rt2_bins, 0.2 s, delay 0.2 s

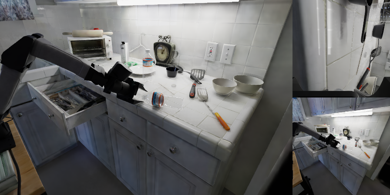R 540 -285 34, 83 10 -55, 55 8 83, 51. Camera 71 -776 388, 62 63 -47, 71 -70 0

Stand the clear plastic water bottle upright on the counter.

0 128 128 128 128 128 128 100
